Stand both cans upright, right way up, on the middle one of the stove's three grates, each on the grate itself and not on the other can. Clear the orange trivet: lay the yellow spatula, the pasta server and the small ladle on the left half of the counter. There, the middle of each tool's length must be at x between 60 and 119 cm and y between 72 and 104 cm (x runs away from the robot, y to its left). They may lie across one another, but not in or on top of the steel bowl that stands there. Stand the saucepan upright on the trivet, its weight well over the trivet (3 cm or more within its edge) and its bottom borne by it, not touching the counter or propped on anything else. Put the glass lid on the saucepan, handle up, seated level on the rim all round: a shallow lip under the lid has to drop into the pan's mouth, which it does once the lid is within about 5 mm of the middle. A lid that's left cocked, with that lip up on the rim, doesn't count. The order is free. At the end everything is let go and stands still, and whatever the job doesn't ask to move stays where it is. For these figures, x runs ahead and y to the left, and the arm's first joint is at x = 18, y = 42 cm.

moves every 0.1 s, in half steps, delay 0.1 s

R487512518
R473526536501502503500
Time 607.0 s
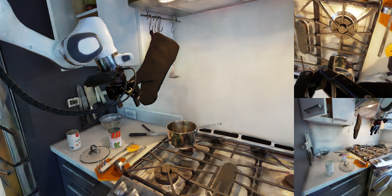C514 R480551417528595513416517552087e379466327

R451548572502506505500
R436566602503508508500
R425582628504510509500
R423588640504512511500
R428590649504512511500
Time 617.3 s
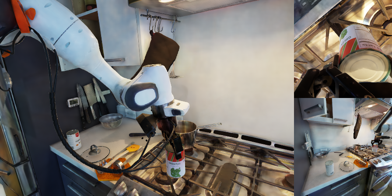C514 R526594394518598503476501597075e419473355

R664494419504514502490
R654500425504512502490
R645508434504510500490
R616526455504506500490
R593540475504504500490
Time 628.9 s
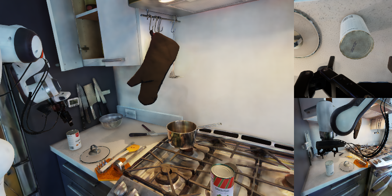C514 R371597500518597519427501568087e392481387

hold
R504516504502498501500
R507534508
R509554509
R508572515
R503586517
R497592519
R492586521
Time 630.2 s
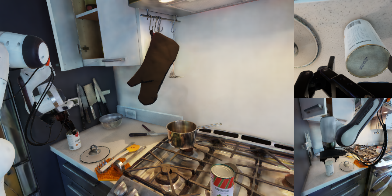C514 R373611500519596520427500568088e393485393

R494548513
R494548513
R494548513
R494548513
R494548513
R494548513
R494548513
R494548513
R494548513498500504460
R494548513498500504460
R496550509496500503460
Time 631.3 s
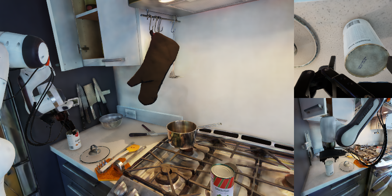C514 R372610502518596522426498568070e393485393

R499556502495500502460
R503554495493500501460e502526528
R501558494493500501460
R499556488492500503460e503524526
R497558487492500503462
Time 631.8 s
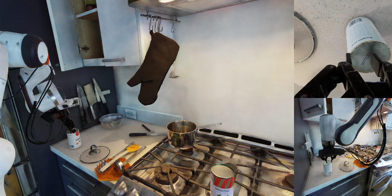C514 R374608503519595523427498568024e392485392

R500500500500500500500
R500500500500500500509
R500500500500500500519
R500500500500500500524
R500500500500500500514
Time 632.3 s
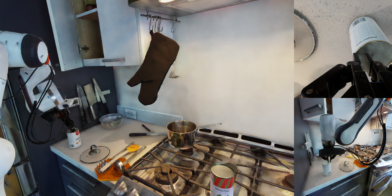C514 R374608503519595523427498568023e392485392

R500500500500500500506
hold
hold
hold
R498484504499500502540
R497470505497500501540
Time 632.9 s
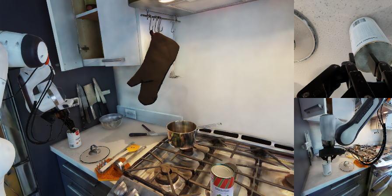C514 R374608503519596523427498568031e392485392

R487472518495500502540
R478476527494500504540
R470484530493498505538
R466496532493496505530
R471504526493496505521
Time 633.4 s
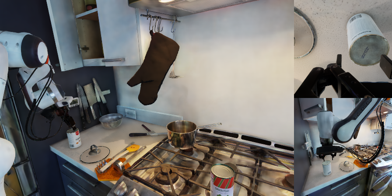C514 R372604506520596522427499569075e392485393

R477508520493496505512
R482506513493496505500
R486504511494496504500
R485500508496498504500
R485500508496498504500
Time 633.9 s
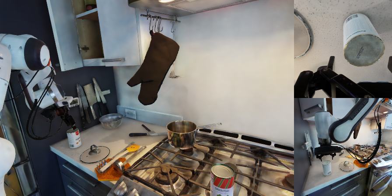C514 R371606507519596520427500569087e392487395

R486500506
R490500506
R496502504
hold
hold
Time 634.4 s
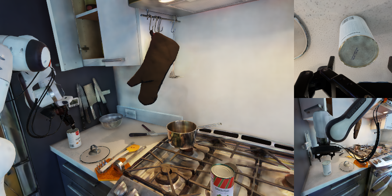C514 R369606508517597519427500568087e392488396

hold
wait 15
R503508499
R503518499
R501528498
R500538500
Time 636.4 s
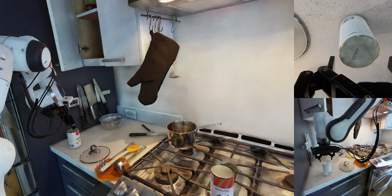C514 R370607508518597518427501568087e392489396

R497544501
R496548504
R494548508
R493548510
R493542510
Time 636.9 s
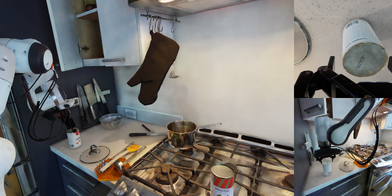C514 R371613507517597516427501568087e392491398

R492538512505500498500
R492528512505500498500
R493520514507500499500
R493514514507500499500
R495512515507500499500
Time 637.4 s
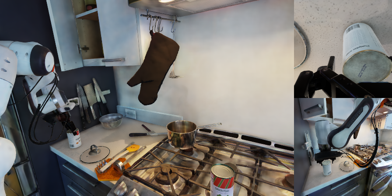C514 R371616507517597517427501568087e392492399

R494512513505500498500
R494512513
R493512510
R496508509
R498504508
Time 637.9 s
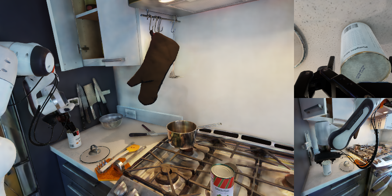C514 R370617508518597519427500568087e392493400

R501500507
R500498504
hold
hold
hold
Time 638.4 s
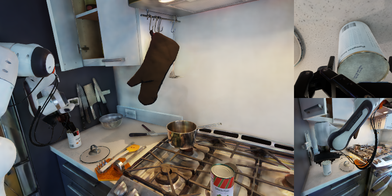C514 R370617509518597519427500568087e392493401

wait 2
R502500496500500500460
R502500496500500500460
R502500496500500500460
R501500498500500500460
R501500498500500500460
